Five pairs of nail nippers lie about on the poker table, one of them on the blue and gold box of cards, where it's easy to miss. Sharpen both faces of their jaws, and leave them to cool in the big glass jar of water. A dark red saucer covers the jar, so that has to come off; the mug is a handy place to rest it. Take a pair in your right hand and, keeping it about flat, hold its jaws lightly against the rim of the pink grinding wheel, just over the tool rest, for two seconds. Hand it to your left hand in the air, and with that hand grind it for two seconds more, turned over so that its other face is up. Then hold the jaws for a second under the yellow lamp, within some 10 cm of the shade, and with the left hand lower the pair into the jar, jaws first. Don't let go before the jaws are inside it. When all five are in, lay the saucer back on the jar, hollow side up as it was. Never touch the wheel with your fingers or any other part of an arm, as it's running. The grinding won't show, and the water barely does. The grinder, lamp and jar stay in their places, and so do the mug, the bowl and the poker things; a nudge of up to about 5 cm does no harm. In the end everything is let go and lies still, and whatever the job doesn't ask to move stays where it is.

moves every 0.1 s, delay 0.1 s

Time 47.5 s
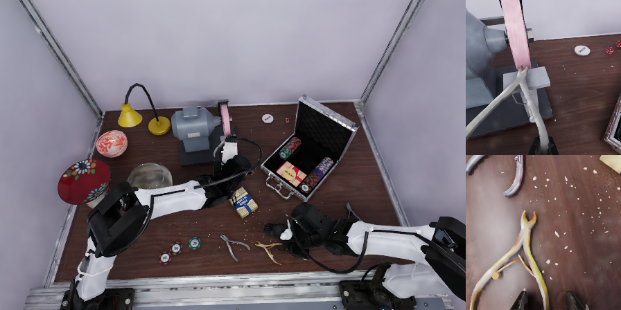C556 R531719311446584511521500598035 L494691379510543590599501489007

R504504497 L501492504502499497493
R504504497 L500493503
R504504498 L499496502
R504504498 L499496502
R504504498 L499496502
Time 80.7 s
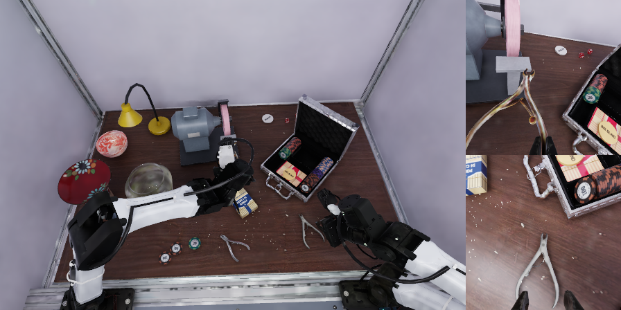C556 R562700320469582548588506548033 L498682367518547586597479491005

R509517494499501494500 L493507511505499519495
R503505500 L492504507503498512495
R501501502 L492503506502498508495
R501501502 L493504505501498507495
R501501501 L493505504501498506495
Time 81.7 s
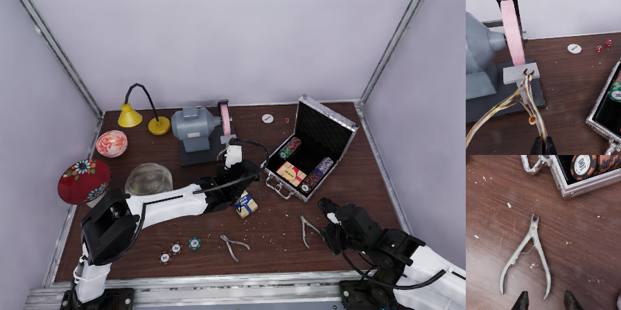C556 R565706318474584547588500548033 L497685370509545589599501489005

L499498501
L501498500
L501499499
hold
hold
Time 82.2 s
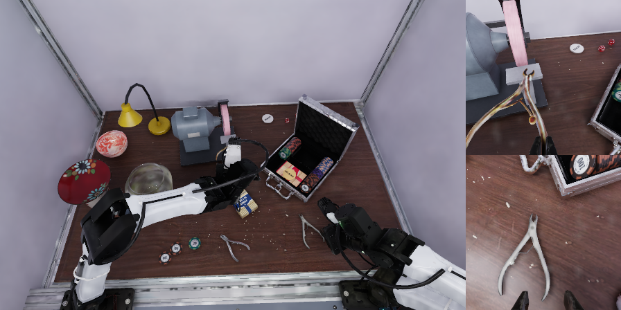C556 R565706318475584547588500548033 L496685371508545589599502490005

hold
hold
hold
hold
hold
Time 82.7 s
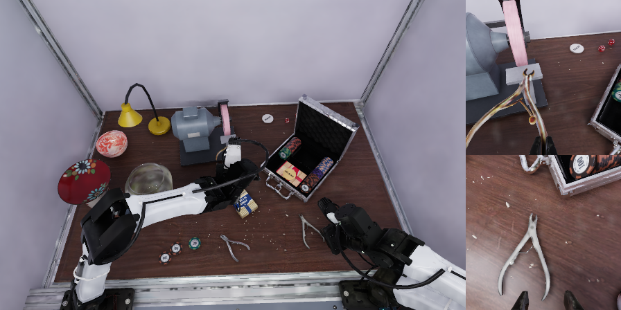C556 R565706318475584547588500547033 L496685371508545589599502490005

hold
hold
hold
hold
hold
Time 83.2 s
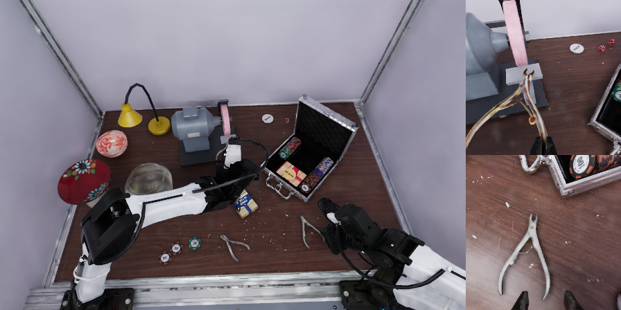C556 R565706318475584547588500547033 L496685371508545589599502490005

hold
hold
hold
hold
hold
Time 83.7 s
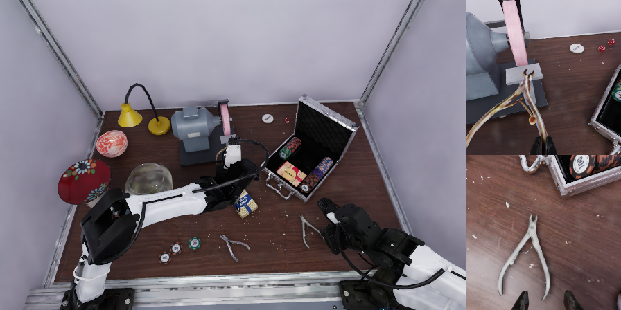C556 R565706318475584547588500547033 L496685371508545589599502490005

hold
hold
hold
hold
hold
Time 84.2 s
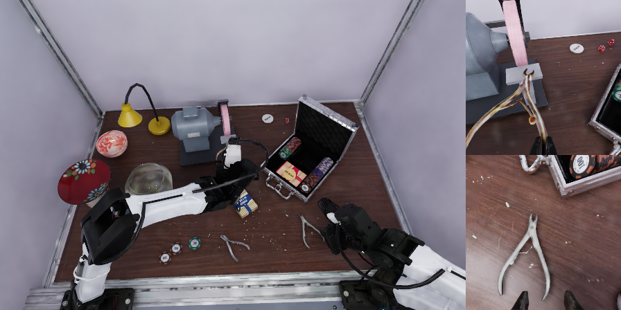C556 R565706318475584547588500547033 L496685371508545589599502490005

hold
hold
R499501501501500501500 L499498503
R498503502 L498497506501501499495
R497510504502500502500 L496498514502500499495
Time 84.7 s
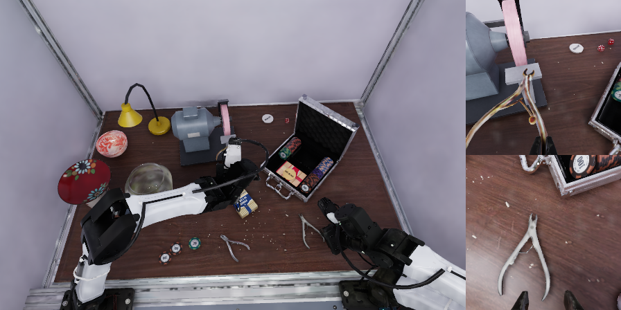C556 R565706318475584547588500547033 L497685371509545589599502489005

R497515505503500503500 L493498522
R497522505503500503500 L491500523
R497525506503500503500 L493503521
R497522506503500503500 L497506515
R498518506502500502500 L501508511
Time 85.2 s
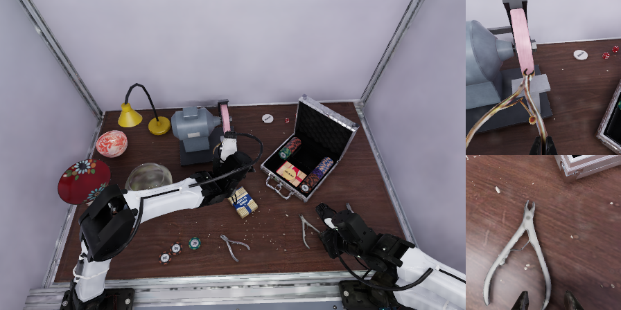C556 R566716317475585546588500547033 L494683377508544589600500491005

R497509505502500502500 L502509511
R497503505 L501511512
R500502502 L500512513
R502502501 L501513514
R503503500 L502511513
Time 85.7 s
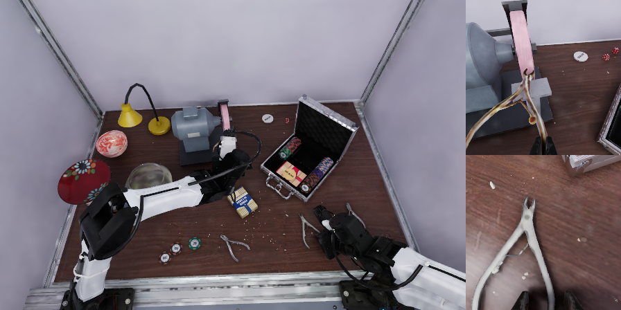C556 R564719318473584548588501547033 L493684378509544589599500490005

R503503499 L502509512
R503503499 L503506510
R504503499 L503504509
R504503499 L502504508
R503503498 L501505508
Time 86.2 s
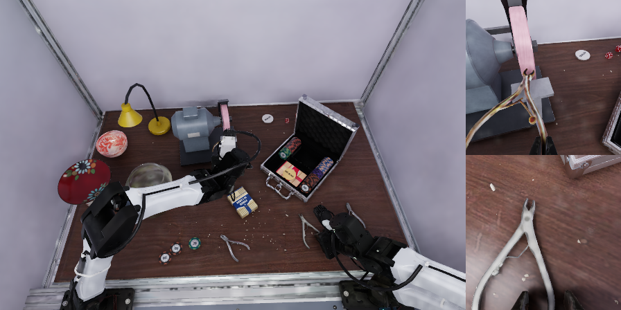C556 R564719319473583549588501547033 L493685380509544589599500490005

R503503497 L500505508
R502503497 L499505507
R503503497 L500504505
R502502497 L501504504
R502502497 L501505503
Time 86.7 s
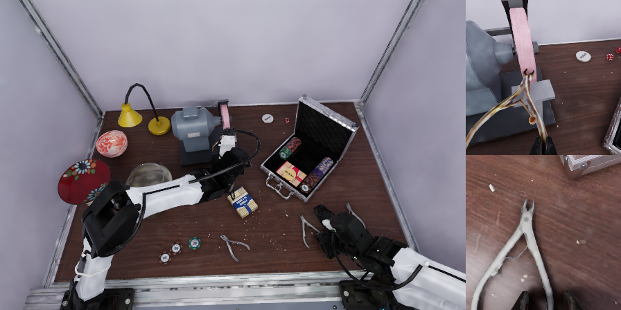C556 R564719319473583549588501548033 L493686381509544589599500490005

R502502497 L500505503
R503502498 L500504503
R503502498 L500503503
R502502498 L500502502
R502502497 L500501502
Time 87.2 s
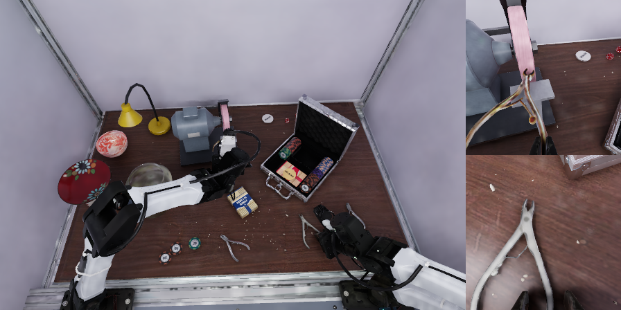C556 R564719319473583549588501548033 L493686381509544589599501489005

R502502498 L499501502
R502502498
R502502498
R502502498
R502502498
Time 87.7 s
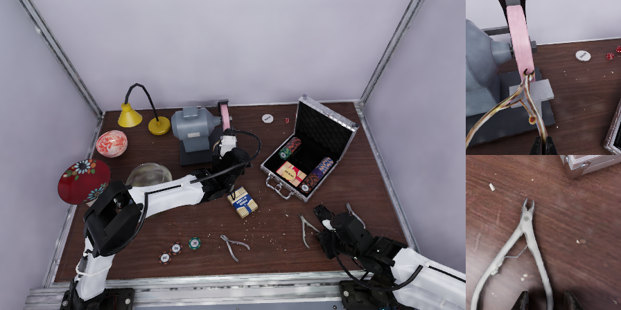C556 R565719319473583549588501548033 L493687381509544589599501489005

R501502498
R501501499
hold
hold
hold
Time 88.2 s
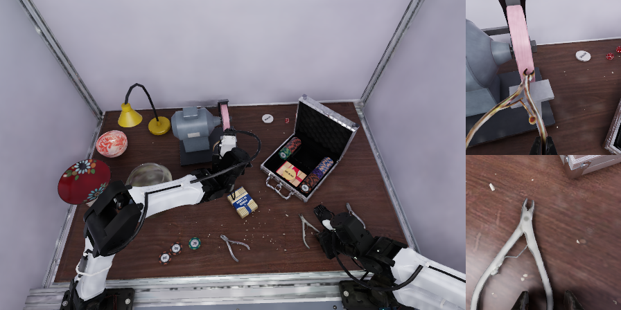C556 R565719319473583549588501548033 L493687381509544589599501489005

hold
hold
hold
hold
hold
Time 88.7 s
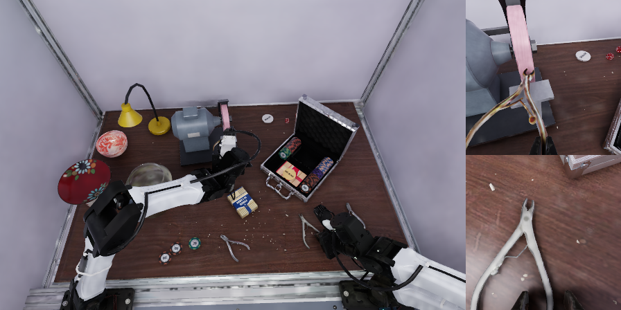C556 R565719319473583549588501548033 L493687381509544589599501489005

hold
hold
hold
hold
hold
